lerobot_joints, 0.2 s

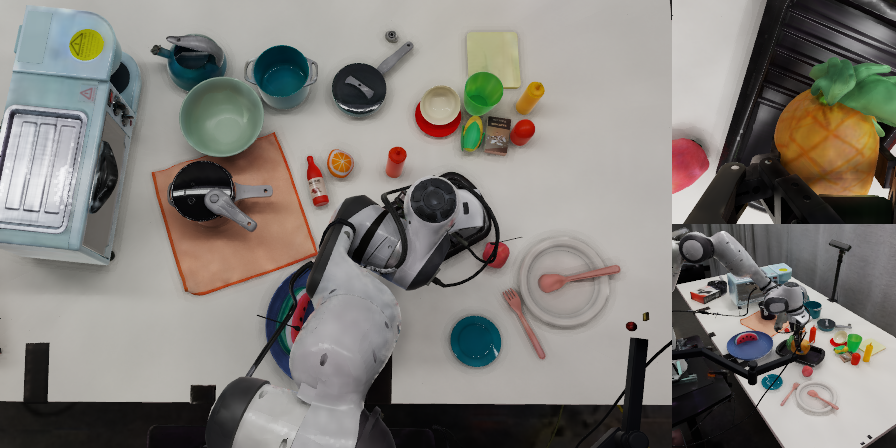R joints -4 29 -19 -115 12 151 10, 590 -251 59, 10 -9 -99, 64 77 -1, 70. Camera 302 -82 1384, 21 1 -98, 2 -100 0
{"j1.pos": -3.9, "j2.pos": 29.0, "j3.pos": -18.8, "j4.pos": -114.7, "j5.pos": 12.0, "j6.pos": 150.5, "j7.pos": 10.1, "grip.pos": 79}

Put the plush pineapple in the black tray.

{"j1.pos": -4.7, "j2.pos": 29.7, "j3.pos": -18.2, "j4.pos": -114.2, "j5.pos": 12.7, "j6.pos": 150.6, "j7.pos": 9.4, "grip.pos": 34}
